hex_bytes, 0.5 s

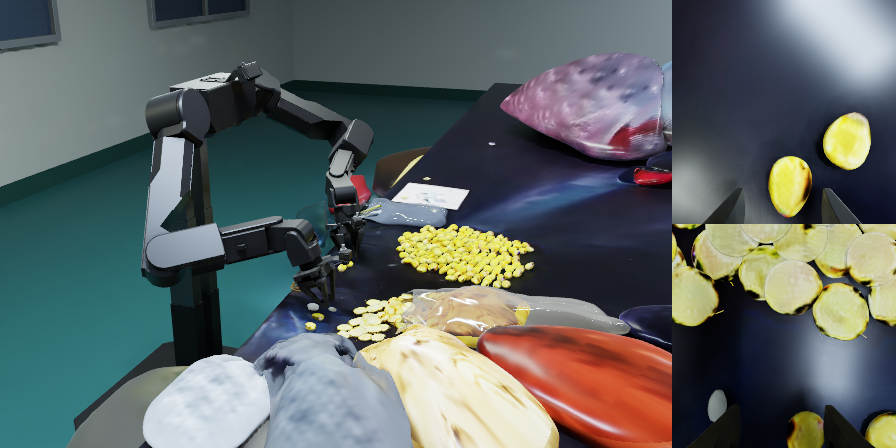R -20 741 1509, 39 91 -14, -34 0 -94, 38. L 37 758 1825, 12 94 -32, -94 0 -34, 35. Camera 790, 0 34 94, 100 0 0

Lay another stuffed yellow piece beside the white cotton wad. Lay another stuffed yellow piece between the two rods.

A8460183F86D86E7318D57BD63576383377674D9A9
